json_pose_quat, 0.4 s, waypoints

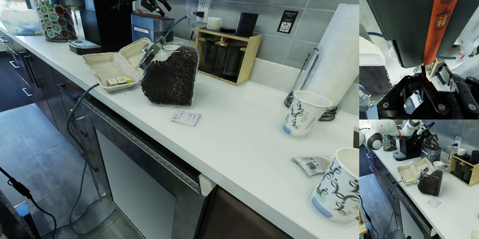R 856 -24 250, 33 -69 -65, 88 -4 48, 40. Camera 204 -677 303, 65 51 -57, 66 -75 8
{"arm": {"position": [0.856, -0.024, 0.250], "rotation": [0.409, 0.714, 0.561, -0.094], "gripper": 0.040}}

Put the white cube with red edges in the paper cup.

{"arm": {"position": [0.855, -0.025, 0.250], "rotation": [0.411, 0.713, 0.560, -0.096]}}
